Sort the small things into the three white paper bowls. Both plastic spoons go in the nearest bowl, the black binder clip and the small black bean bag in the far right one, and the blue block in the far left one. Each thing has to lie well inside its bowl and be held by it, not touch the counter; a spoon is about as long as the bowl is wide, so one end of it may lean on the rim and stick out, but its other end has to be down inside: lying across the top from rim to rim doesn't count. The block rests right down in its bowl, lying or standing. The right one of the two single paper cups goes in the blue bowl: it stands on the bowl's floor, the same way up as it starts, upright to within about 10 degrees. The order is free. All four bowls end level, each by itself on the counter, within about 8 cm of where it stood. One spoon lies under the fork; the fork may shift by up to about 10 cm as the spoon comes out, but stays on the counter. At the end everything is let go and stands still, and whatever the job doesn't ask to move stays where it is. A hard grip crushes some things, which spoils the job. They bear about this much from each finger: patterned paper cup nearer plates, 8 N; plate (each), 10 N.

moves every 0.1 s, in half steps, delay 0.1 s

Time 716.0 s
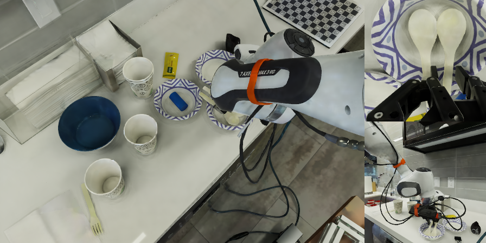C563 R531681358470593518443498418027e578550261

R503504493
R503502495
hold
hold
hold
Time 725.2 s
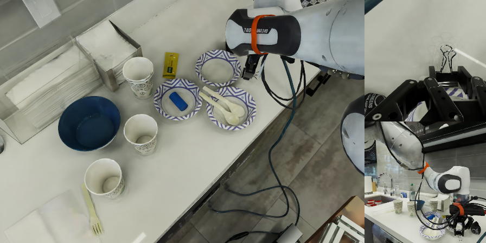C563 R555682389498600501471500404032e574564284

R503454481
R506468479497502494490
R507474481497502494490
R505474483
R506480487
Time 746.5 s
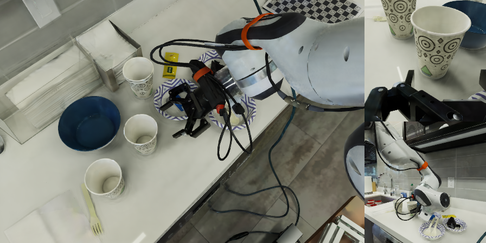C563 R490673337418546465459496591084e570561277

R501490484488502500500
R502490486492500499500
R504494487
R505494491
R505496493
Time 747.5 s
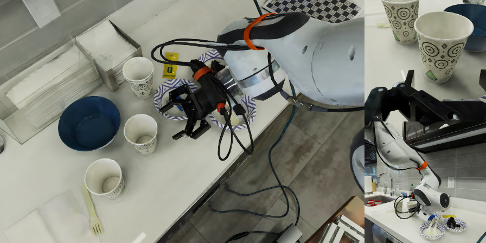C563 R490672335418544463459500591084e571560277

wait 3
R489510496
R478518492
R461526484
R446534483
R438536484
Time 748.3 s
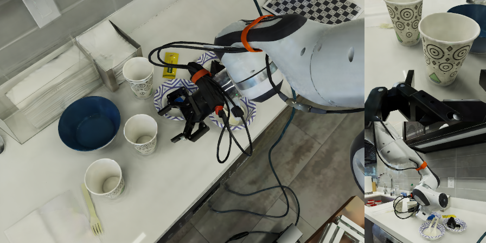C563 R488672333419544462458501591084e570560276

R439536486
R441530490
R444526493
R449520499
R456518502
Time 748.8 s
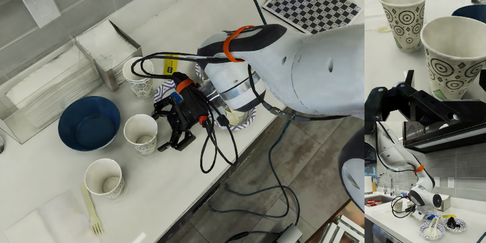C563 R479675328419544461458502591084e567561276

R467518508502506500494
R476518512502506500494
R482516515502504500495
R484516515
R484516515
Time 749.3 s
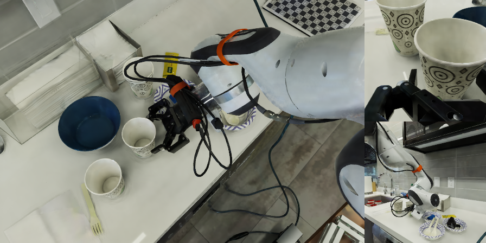C563 R476676327419544462458501591077e566561276

R484516515
R484514513
R488512510
R493506509
R497502507
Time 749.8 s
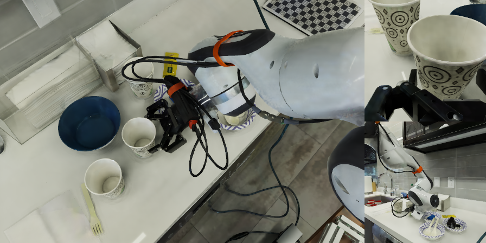C563 R474677328418544463459501591077e565562277

R506488501
R511476496
R511462494
R509448490
R508430488
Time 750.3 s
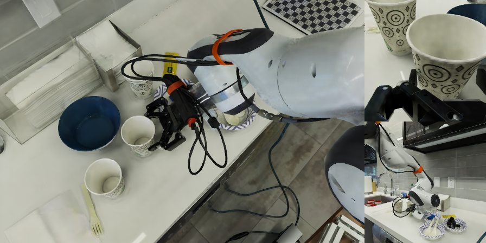C563 R474677329418544464460500592077e565562277

R509420484
R513404482
R516394477
R520408474
R523426470
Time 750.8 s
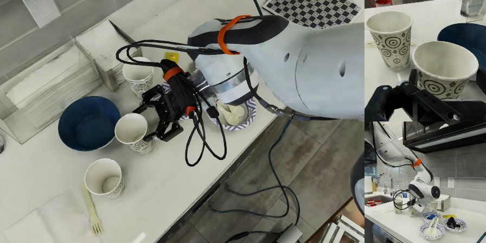C563 R472664331417544465461498592077e568558272

R525456467495498497500
R525478467493498497500
R525490467493496497500
R523492470495496497500
R522492472495496497500
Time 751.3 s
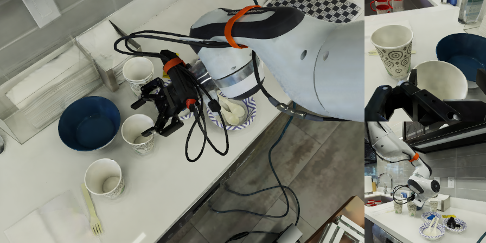C563 R473657331417544466461498592077e570555269

R520490472495496497500
R518488477
R513490483
R509492490
R503496495
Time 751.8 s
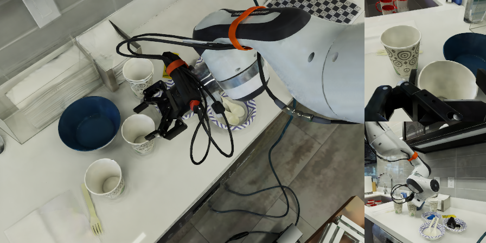C563 R475656328418544463460501591077e571554267

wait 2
R498504502
R496504503
R497504505
R497504505
R497504505
R497504505
R497504505
R497504505
R497502505
R497502505
R497500505
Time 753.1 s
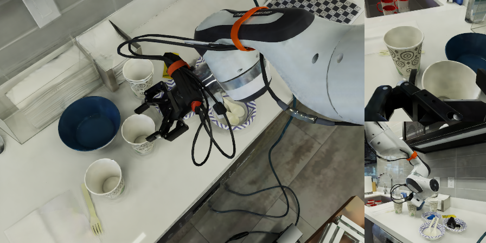C563 R476656327418544463460501591077e572554266

R497500505
R497498505
hold
hold
hold
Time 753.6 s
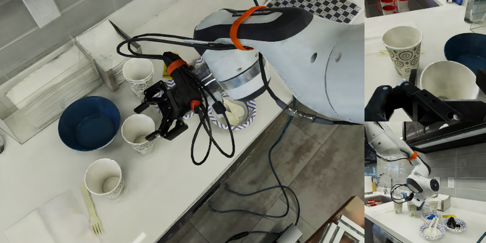C563 R475656328418544463460501591077e572554267

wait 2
R514500508500500502507
R527500516500500502507
R547516528500500502505
R564530540
R548564530
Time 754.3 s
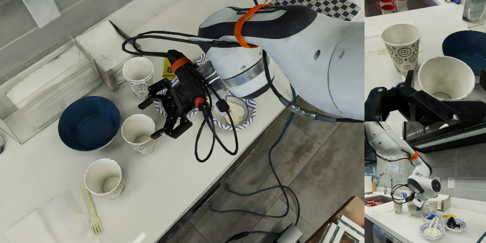C563 R479657330418544464460501592084e572555268

R525590518
R498600500
R479596494
R464570492
R454548492
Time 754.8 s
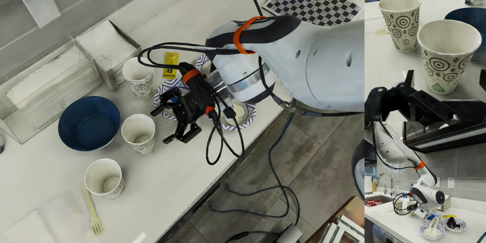C563 R483672332418544462459502591084e569560275

R448528491
R445514489
R452508490506502499500
R458506491506504499500
R473506498504504499500
